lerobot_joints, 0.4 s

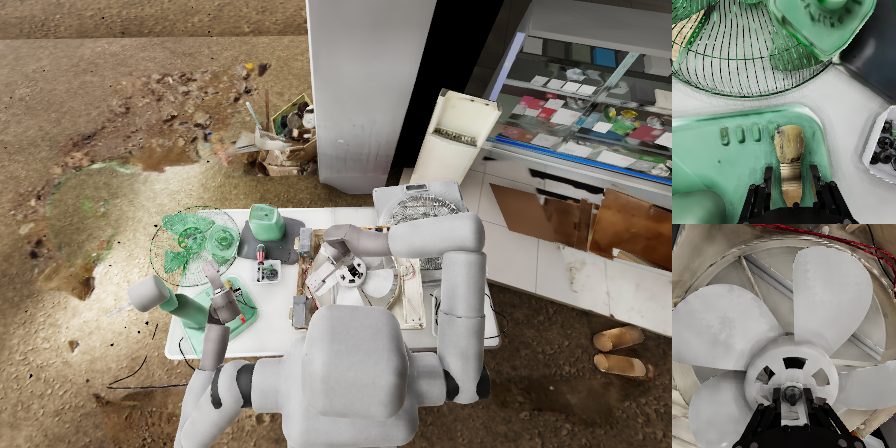R joints 120 3 -131 -100 48 35 53, 347 -38 163, 5 -17 -98, 83 56 -5, 23. L joints 27 31 -12 -124 -88 51 67, 310 407 46, 41 23 -88, 47 -88 0, 41. Camera -6 28 1195, 46 -2 -89, -3 -100 0
{"right_j1.pos": 119.6, "right_j2.pos": 3.3, "right_j3.pos": -130.9, "right_j4.pos": -99.8, "right_j5.pos": 48.1, "right_j6.pos": 35.4, "right_j7.pos": 52.5, "right_grip.pos": 33, "left_j1.pos": 27.0, "left_j2.pos": 31.3, "left_j3.pos": -11.8, "left_j4.pos": -124.2, "left_j5.pos": -88.3, "left_j6.pos": 51.4, "left_j7.pos": 67.2, "left_grip.pos": 58}

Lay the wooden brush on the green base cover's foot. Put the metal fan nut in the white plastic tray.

{"right_j1.pos": 118.9, "right_j2.pos": 4.3, "right_j3.pos": -130.4, "right_j4.pos": -99.6, "right_j5.pos": 36.7, "right_j6.pos": 22.6, "right_j7.pos": 58.6, "right_grip.pos": 0, "left_j1.pos": 30.0, "left_j2.pos": 34.7, "left_j3.pos": -13.7, "left_j4.pos": -129.5, "left_j5.pos": -93.4, "left_j6.pos": 49.8, "left_j7.pos": 69.7, "left_grip.pos": 63}
